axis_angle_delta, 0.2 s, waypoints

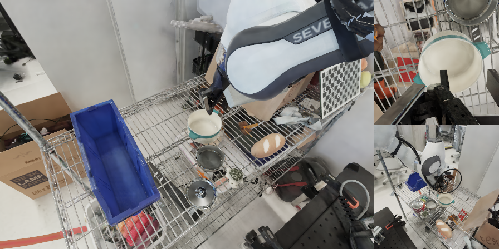R 663 78 184, 16 0 -99, 14 99 2, 46. Camera 369 369 583, 54 -35 -76, -52 -85 2

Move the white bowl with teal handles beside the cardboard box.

position: 2.5 0.0 -0.5; rotation: -0.43 -0.80 -0.42 2.3; gripper: 4.6
